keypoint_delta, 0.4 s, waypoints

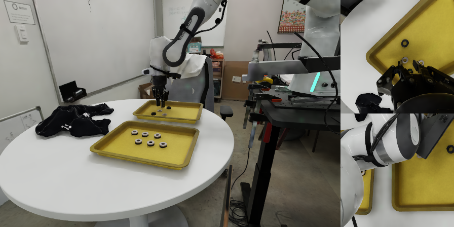R -56 304 928, 0 100 0, 59 0 -81, 39. Camera 342, 0 36 93, 100 1 0

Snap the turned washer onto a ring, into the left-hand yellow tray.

R494513503498499497494500505
